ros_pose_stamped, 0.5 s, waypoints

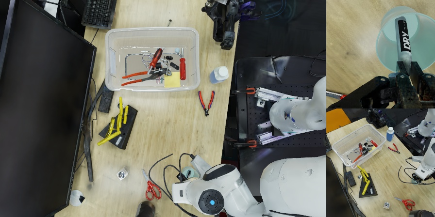R 455 280 93, 12 12 -99, -72 70 0, 12. Camera 544 3 1029, 0 -5 -100, -100 2 -1
pose: {position: {x: 0.4553, y: 0.2804, z: 0.0930}, orientation: {x: -0.388, y: 0.918, z: 0.034, w: 0.078}}
gripper: {position: 0.0117}

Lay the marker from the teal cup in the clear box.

pose: {position: {x: 0.4552, y: 0.2797, z: 0.1950}, orientation: {x: -0.388, y: 0.918, z: 0.035, w: 0.079}}
gripper: {position: 0.0001}
